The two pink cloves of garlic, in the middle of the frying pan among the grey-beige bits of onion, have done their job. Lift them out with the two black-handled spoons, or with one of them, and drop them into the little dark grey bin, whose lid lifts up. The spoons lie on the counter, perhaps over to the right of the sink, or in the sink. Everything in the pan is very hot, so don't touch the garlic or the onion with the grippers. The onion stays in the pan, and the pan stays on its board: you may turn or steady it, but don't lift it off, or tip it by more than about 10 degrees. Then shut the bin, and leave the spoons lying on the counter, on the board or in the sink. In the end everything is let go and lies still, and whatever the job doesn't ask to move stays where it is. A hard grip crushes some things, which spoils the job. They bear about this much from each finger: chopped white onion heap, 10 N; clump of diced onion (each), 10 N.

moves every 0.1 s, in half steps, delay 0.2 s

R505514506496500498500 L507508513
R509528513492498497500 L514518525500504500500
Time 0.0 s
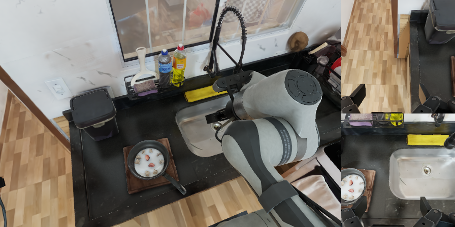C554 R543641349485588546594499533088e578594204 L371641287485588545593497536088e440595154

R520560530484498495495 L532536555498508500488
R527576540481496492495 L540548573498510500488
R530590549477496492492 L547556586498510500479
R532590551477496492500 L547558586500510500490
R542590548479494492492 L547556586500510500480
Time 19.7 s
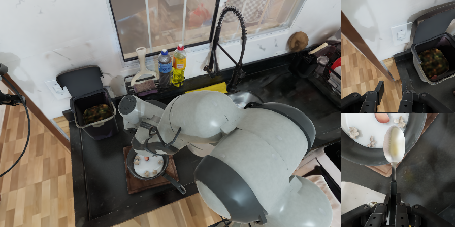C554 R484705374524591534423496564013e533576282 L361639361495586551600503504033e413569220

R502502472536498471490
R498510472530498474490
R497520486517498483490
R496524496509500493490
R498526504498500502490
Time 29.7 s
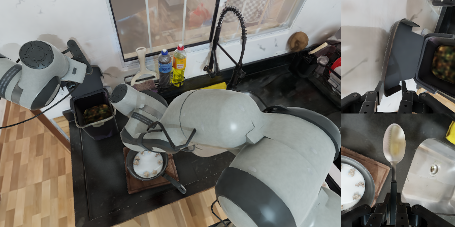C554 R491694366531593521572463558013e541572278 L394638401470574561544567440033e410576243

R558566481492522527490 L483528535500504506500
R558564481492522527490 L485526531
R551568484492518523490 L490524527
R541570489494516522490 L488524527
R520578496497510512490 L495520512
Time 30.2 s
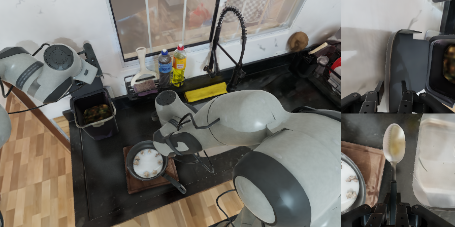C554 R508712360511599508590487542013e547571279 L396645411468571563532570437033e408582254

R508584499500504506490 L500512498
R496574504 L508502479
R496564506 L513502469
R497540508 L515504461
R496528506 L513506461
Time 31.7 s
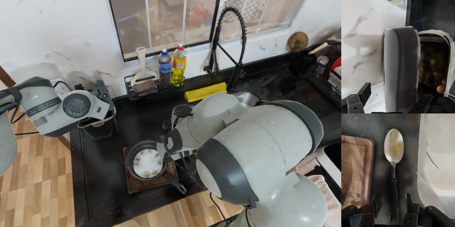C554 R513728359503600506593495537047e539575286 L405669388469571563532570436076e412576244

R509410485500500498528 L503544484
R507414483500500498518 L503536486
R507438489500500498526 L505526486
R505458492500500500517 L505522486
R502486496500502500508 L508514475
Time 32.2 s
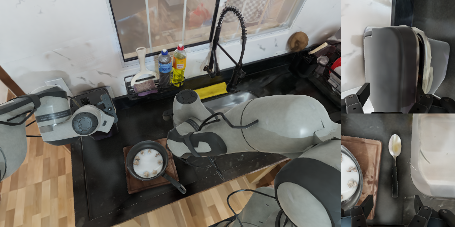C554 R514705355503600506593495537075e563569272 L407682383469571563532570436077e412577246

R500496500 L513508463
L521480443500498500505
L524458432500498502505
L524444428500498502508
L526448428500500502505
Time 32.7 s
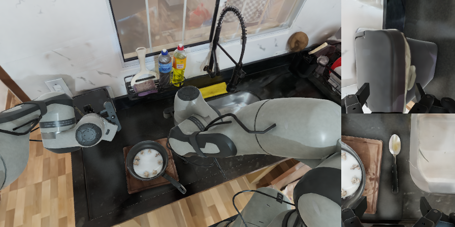C554 R514701354502600506593496537088e567569269 L412683375469571563532571437080e414575241

L518464445498500500507
L509474459
L501490482
L499498492
hold
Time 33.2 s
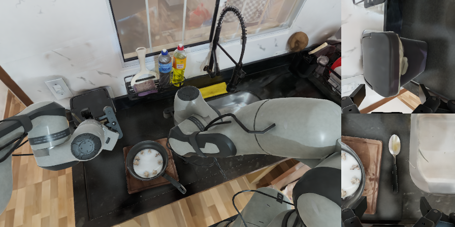C554 R515701354503600506593495537088e567569269 L417673361469571563532571437088e417569224

hold
hold
hold
hold
hold
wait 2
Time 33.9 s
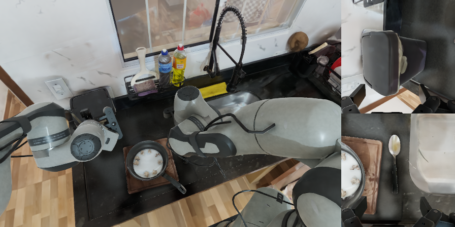C554 R515701354503600506593495537088e567569269 L417673361469571563532570437088e418569223

hold
hold
hold
hold
hold
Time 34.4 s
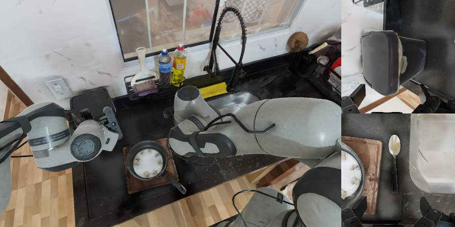C554 R515701354503600506593495536088e567569269 L417673361468571563532570437088e418569223

done
